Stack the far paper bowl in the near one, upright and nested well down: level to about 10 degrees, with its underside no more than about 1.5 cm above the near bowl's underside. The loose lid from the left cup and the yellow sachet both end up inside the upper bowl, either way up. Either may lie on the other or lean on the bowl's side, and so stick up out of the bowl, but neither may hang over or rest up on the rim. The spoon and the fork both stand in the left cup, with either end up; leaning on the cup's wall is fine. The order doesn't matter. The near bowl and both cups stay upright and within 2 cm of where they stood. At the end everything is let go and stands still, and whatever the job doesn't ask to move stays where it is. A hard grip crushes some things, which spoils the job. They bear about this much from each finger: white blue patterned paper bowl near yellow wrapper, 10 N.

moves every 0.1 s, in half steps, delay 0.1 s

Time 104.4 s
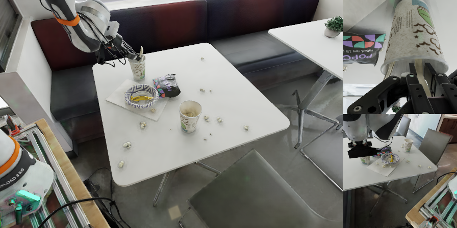C549 R458630456563574525462501592020e420501356

R498502498
hold
hold
hold
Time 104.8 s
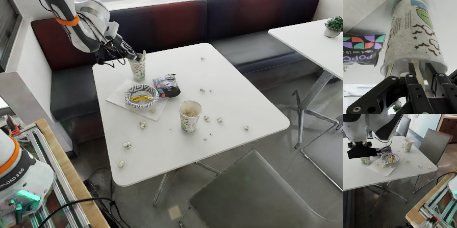C549 R458630456563573525463500593021e420501357

hold
hold
hold
hold
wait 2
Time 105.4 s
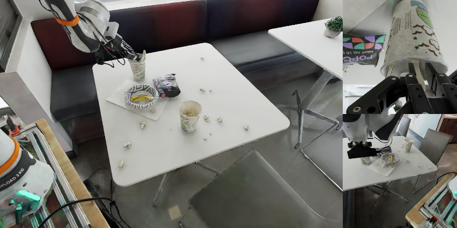C549 R458630456563573525464500593021e420501357

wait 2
R490482496
R480464492
R472442488
R466422482
